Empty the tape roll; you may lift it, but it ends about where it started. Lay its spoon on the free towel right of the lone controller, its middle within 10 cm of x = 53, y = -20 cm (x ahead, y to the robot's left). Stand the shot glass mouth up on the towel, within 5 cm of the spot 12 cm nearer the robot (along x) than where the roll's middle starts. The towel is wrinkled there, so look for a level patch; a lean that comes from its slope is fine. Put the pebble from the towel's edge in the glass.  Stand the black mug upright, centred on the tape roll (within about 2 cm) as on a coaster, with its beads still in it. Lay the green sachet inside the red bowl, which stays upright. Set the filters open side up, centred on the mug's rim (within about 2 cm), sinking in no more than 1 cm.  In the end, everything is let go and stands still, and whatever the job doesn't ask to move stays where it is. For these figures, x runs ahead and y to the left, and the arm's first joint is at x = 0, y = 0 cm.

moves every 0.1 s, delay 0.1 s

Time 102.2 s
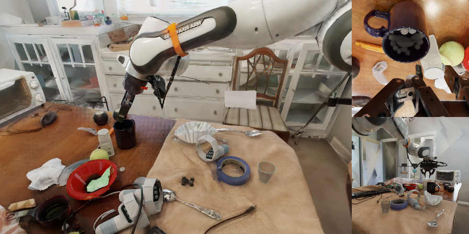C530 R449589402455589497506500400037e581511347

hold
hold
hold
hold
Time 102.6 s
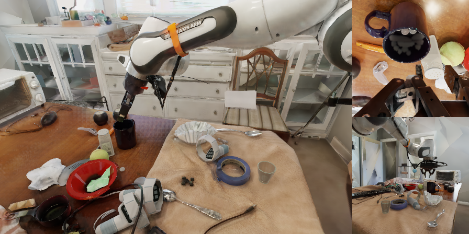C530 R449589403455589497506500400037e581511347

hold
R498514500
R497524499
R496529499
R494531500
R492529500
R491524501
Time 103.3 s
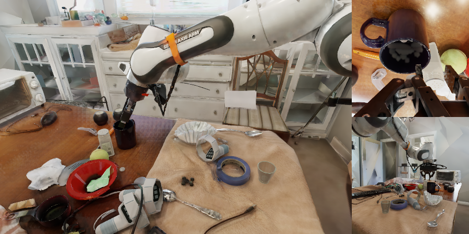C530 R450596402456590498505500400037e580513347

R491516501
R490513502
R489510502499498503500
R488511502499498503500
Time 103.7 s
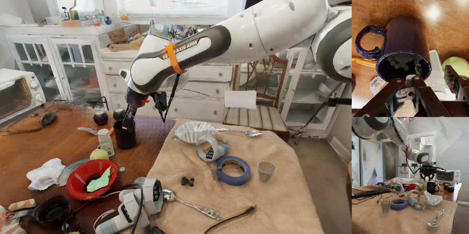C530 R450601402457590498505500400037e579515347

R488512502499498503500
R488512502500498503500
R488512502500498503500
R489509502500498503500
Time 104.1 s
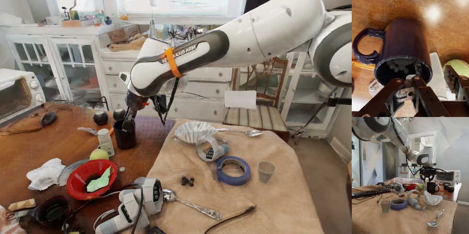C530 R450603402457590498505500400037e579517347

R489506502499498503500
R489503501499498503500
R490502501499498503500
R490502501499498503462
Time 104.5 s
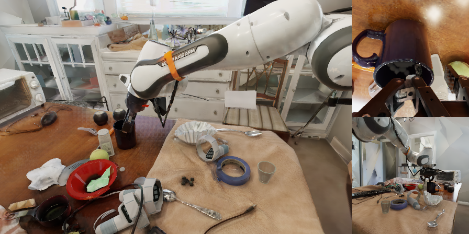C530 R450605402457590498505501400037e578518347

R491502501499498503462
R491501502499498502467
R493498503500498502477
R494496502500499502488
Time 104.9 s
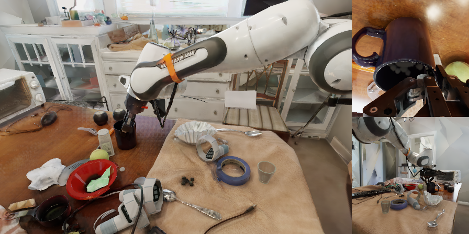C530 R448606402455589498506500400011e578520348

R497497500500499501490
R499497500500499500490
R500497499500500500490
R500497499
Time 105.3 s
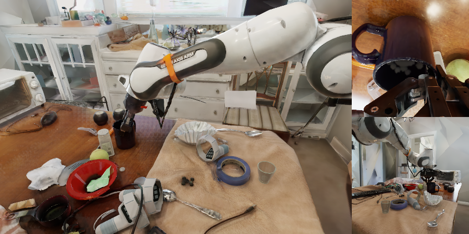C530 R447606403454589497507500400009e578522348

R500497499
R500497499
R500497499
R500497499
R500497499
R500497499
R500497499
R501498499
R501498500
R501498500
R501498500
R501498500
R501498501
R502499501
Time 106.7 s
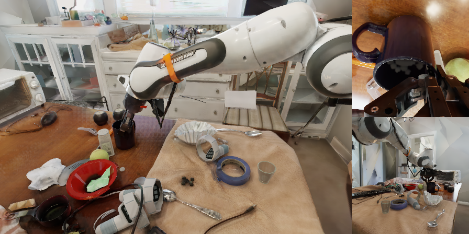C530 R447605402454589497507500400009e578522348

R502500501
R502500501
R503486500
R503471500
R506456499500502499491
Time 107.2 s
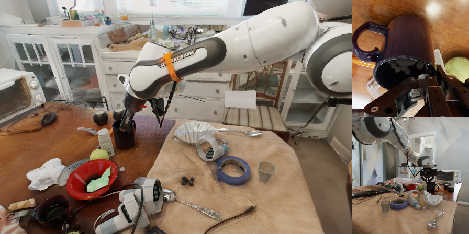C530 R447604402454589497506500400009e578521348

R511447497500503499491
R521440492500507498491
R530438488500509497491
R541450483500510497491
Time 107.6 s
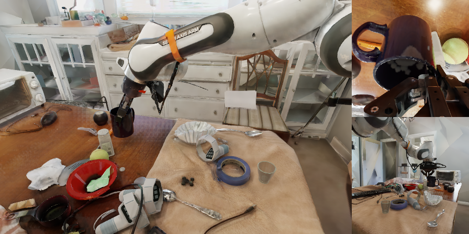C530 R447588402452588499502500400009e581510346

R548463480500510497491
R552475479500510498491
R542488484501508498491
R543494483501508498491
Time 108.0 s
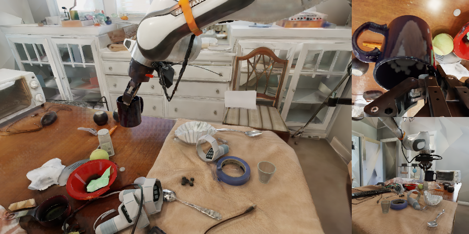C530 R457575397454589503492499400009e588492340

R544497482501508499491
R547496480502509500491
R537496485502506500491
R538495483502506500491
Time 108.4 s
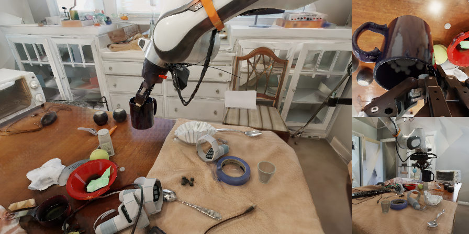C530 R467575393455589505484498401009e594482335

R539494483502506500491
R543495482503507500491
R533495486503505500491
R535494485503505500491
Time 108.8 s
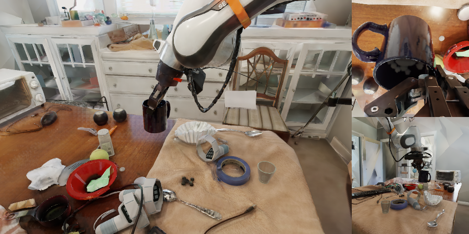C530 R480575387456590509476498403009e602474330

R536493485503506501491
R540493484503507501491
R530493487503505501491
R531492485503504501491
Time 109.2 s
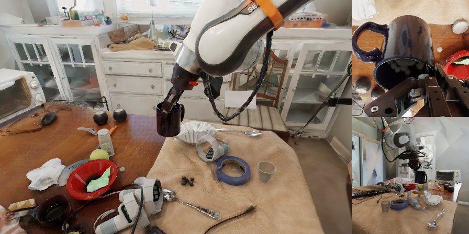C530 R491576383458590512469498405009e610468326

R532490485503505501491
R536490484503506501491
R527490487503504502491
R528490486502504502491
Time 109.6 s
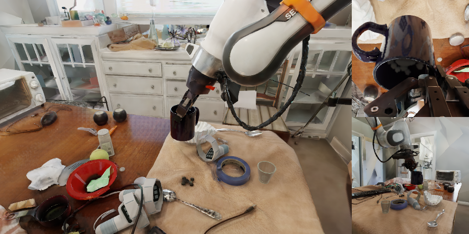C530 R502576378460590515463499407009e619463324

R530489486503505502491
R534489485503506502491
R524488488502504503491
R526489487502505503491
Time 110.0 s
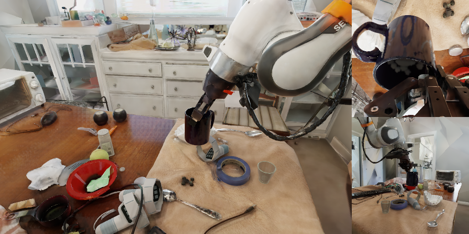C530 R513576373462591518457500410009e628460324

R527489487502507503491
R532491486503509503491
R523490492502506504491
R524494493502505504491
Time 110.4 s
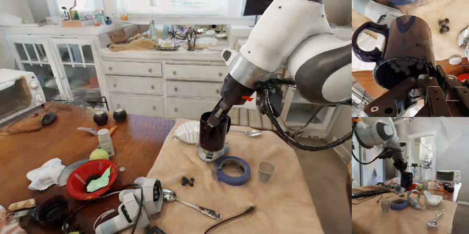C530 R523577367463591521450500413009e638457324

R524499493502505503491
R528504491503506503491
R523512493503505503491
R515516497503505503491
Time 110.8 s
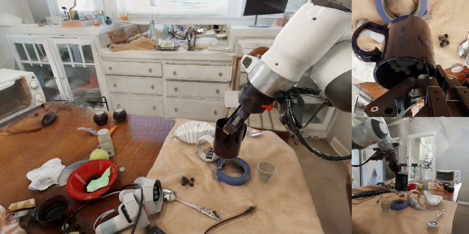C530 R534581362464590523445499417009e645457324

R507517502502504502491
R499513506502503502491
R492512508502501502491
R488511510503500502491
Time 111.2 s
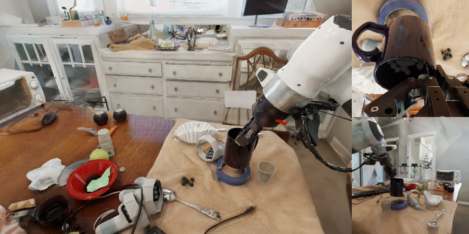C530 R541587359465590525441499419009e645456323

R487510511503499501491
R485509512
R482506513503499501491
R480505514503499502491
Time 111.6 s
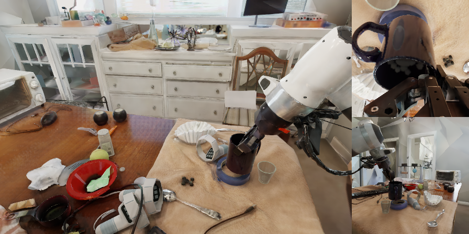C530 R542591358465590525440499420009e642457324

R480505514503499502491
R481505514502499502491
R481503514
R481500514502498501491
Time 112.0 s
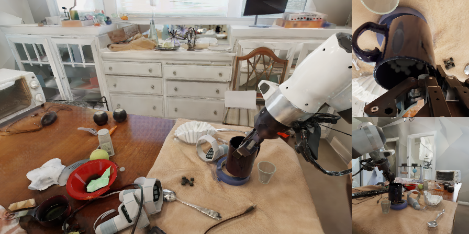C530 R542594358465590525440499420009e639457324

R481498514503498501491
R481496514503498501491
R482495514503498502491
R482495514503498502491
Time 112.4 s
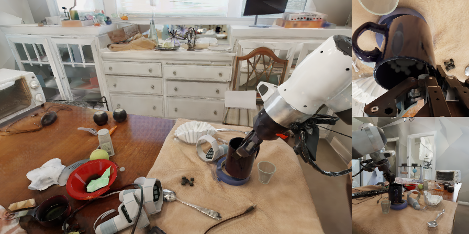C530 R542595358465590525440499420009e637458325

R484496513503499501491
R487498509
R492499504
R497500501
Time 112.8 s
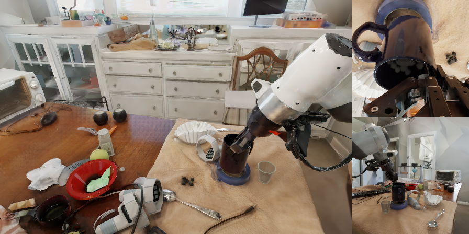C530 R538594361463589527441500419009e635458326

hold
R503499500
R503498500
R503498500
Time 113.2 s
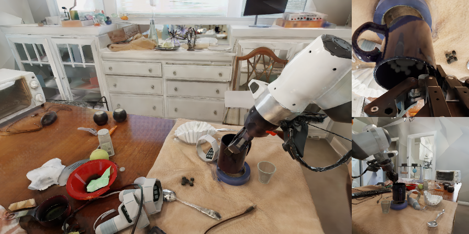C530 R537594361463589527441500419009e634458326

R503498500
R503498500
R503498500
R503498500
R503498500
R503499500
R503500500
R503500500
hold
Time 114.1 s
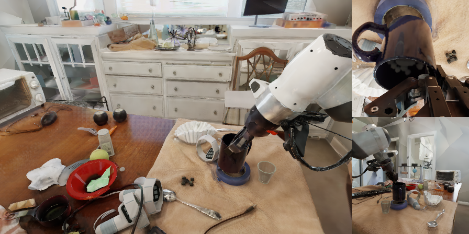C530 R537593361463589527441500419009e634458326

hold
hold
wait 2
R500504500
R501507500
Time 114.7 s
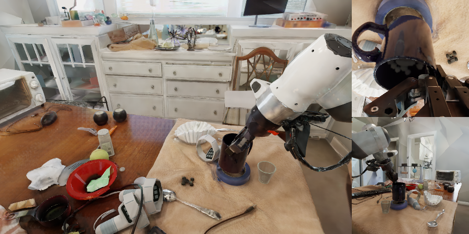C530 R538593361464589527441501419009e635458326

R501510501
R500512502
R499514502
R497515502
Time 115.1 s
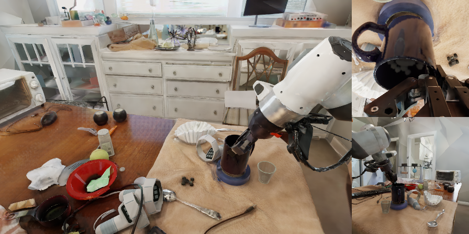C530 R540595361464589528440501420009e635458326

R494513502
R492510502
R491507502
R491506502
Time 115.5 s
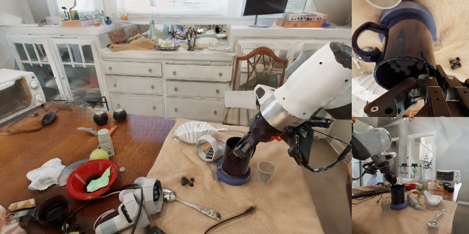C530 R541597361464589529440502420009e633459327

R492505501
R493505501
R493505500
R495504499
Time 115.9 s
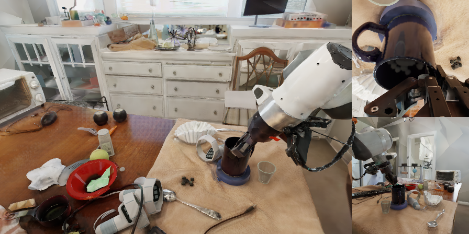C530 R540597361464589529440502420009e632459327

R497504499
R499503498
R500503498
R500503498
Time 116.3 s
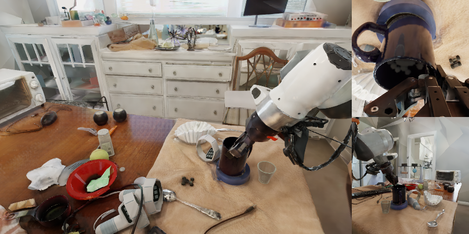C530 R539598362463589528441501420009e631459328

R500503498
R500503498499500500521
R501503498499500500521
R501503498499500500520
R502502499500500500510
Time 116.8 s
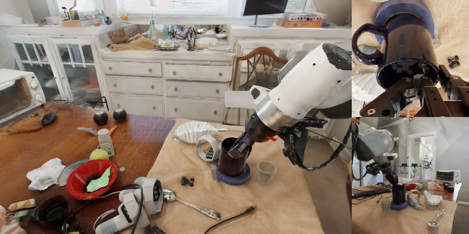C530 R538598361463589527441500419020e630460328

R502500500
R502498500
R502498500
R502498500
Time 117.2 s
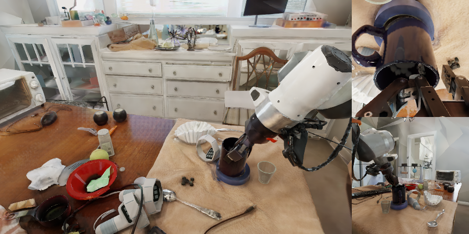C530 R538599361463589527441500419030e629460328

R502498500
R501497500
R501497500
R502484500
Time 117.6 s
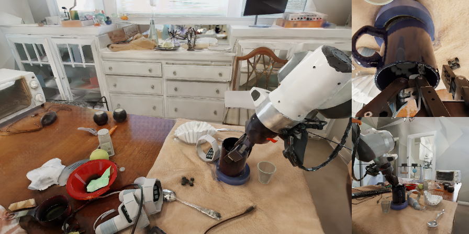C530 R538599361463589527441500419030e629460328

R503471500
R501468508499497496500
R501470514498493493500
R499482525497489488500
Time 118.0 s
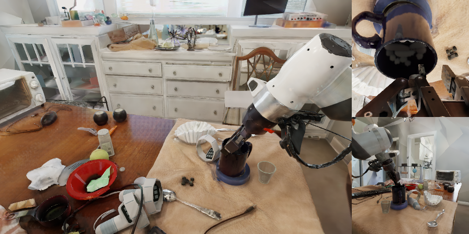C530 R535592363462589526440498420030e633459327

R495492533496486485500
R492499536495484484500
R486503540493482482500e470507502
R479504544493481482500e458511504
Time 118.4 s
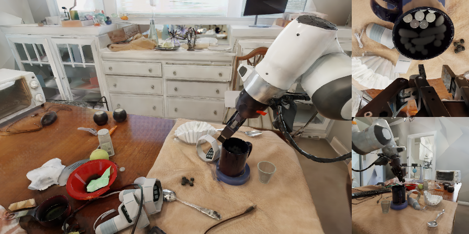C530 R534587371467592523445501416030e636458325

R474507543493481483500e450514506
R469509543493482483500e442518509
R468511542493483484500
R470513537494485485500
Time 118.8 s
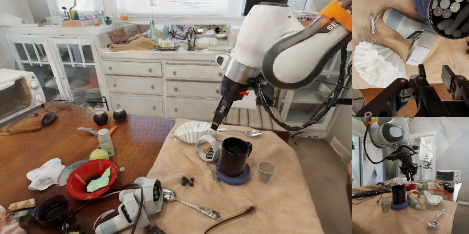C530 R530585384478597513459503409030e628460327

R472513536494485486500
R474513532494486487500
R476513527493488489500
R477512521493490490500
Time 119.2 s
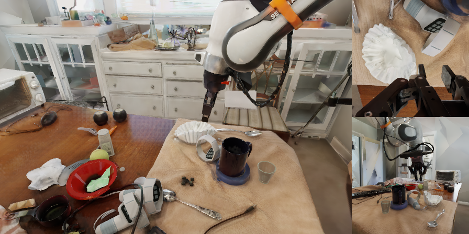C530 R524586396490599508471504404030e616465330

R480515514494492492500
R482517508495493494500
R485518503495494496500
R487518500495495497500
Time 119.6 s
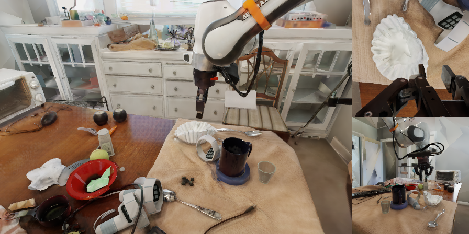C530 R521587403497600506477505403030e608470333

R489516499494496498500
R490515498494496498500
R490514498494496498500
R491513497495496498500
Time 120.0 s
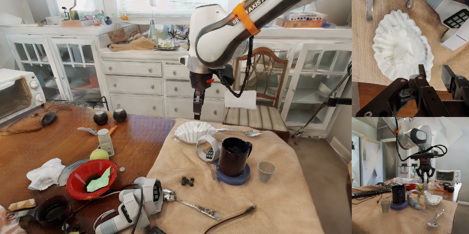C530 R519590406498600505479504402030e604473335

R492512494495497499500
R493510492495497499500
R494509490495497499500
R494508490495497499500
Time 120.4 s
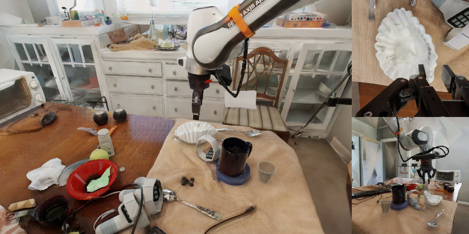C530 R519591407499600505480504402030e603475336

R494508490495498500500
R495507492496498500500
R497505495
R499503498
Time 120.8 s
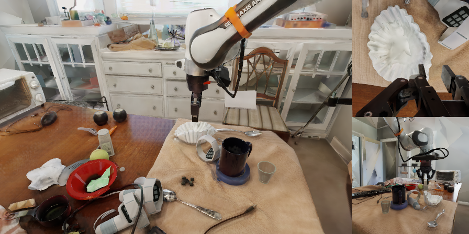C530 R517592405500600501482501402030e602476337

hold
hold
hold
hold
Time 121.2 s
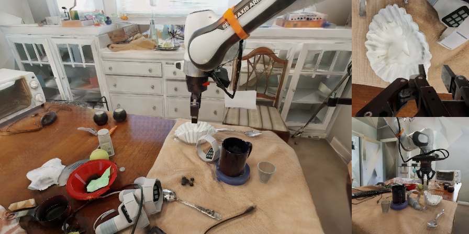C530 R517593405500600500483500402030e601477337

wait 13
R501513499500498500500
R501525499500497500500
R501529499500496500500
R499533501
R497532504
R496530504
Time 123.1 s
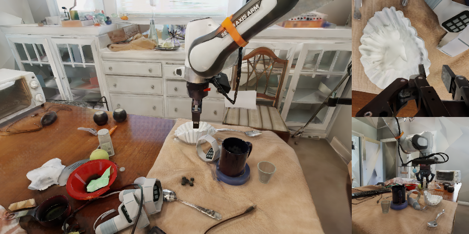C530 R518599403501600499485499401030e600478338

R496523505
R496520505
R495517504
R495516504
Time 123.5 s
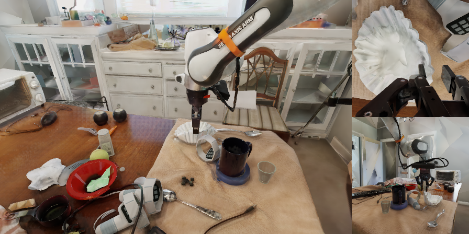C530 R518604404501600499485499401030e598480338

R495517504
R496517504
R496518504
R496515504
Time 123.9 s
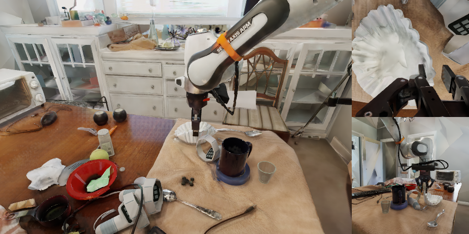C530 R518608403501600499485499401030e597481339

R496512504
R496509504
R496508504
R497507504
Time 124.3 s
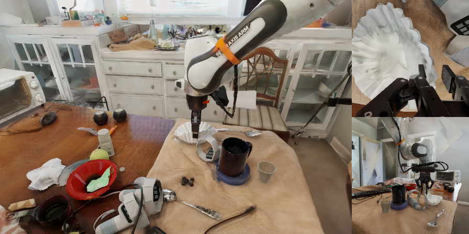C530 R518610404501600499486499401030e596482339

R498505503501500501470
R499502501501500500470
R499500500500500500474
R499499500500500500484
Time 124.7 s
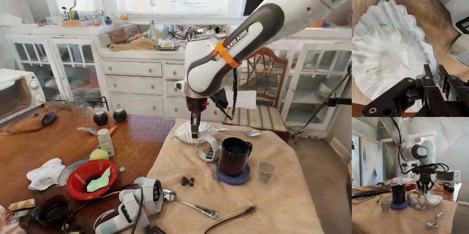C530 R517611405500600500486500401010e595483340

R499498500500500500494
R499498500500500500494
R499498500500500500494
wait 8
R501482501
R501464502
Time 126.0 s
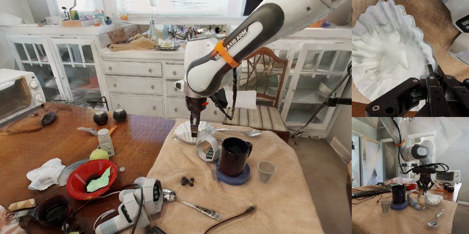C530 R517611405499600500486500401006e596483340

R502443500
R506428499
R515426487499501498494
R522430475
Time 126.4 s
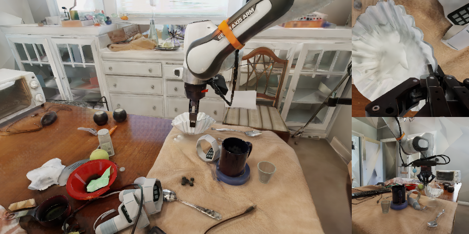C530 R515597405498600499487499401006e600478338

R527450464499501497494
R532468456499501497494
R536482453499502497494
R538490453500502497494
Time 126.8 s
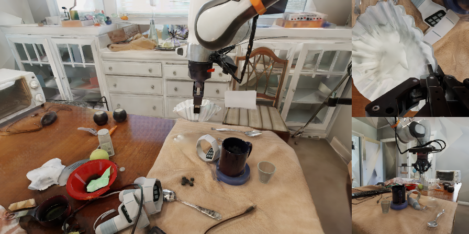C530 R518580396497600497487497401006e610469333

R539493453
R538493454500502499494
R536493454
R535493455
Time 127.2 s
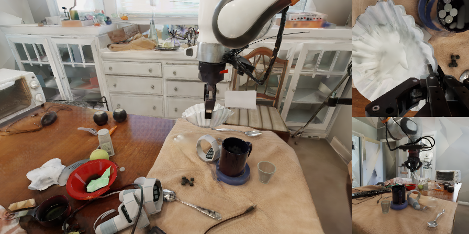C530 R525578384500600495487495401006e618464329

R534494455
R532494455501502501494
R529495459
R526495465
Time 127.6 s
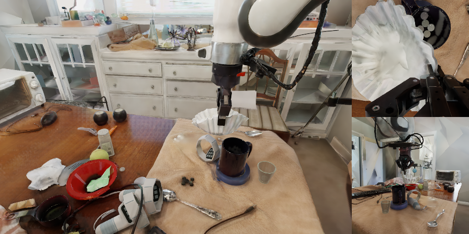C530 R533576370500600494487494401006e630459325

R522496472
R519497478
R516501483
R513504487502501501494
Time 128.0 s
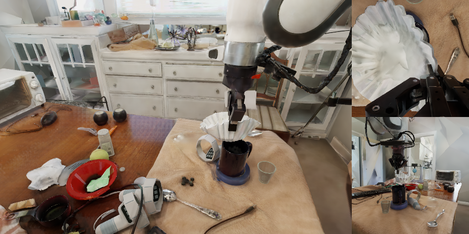C530 R538574361500600493487493401006e638457323

R511506490
R509507492
R508507493
R508507492
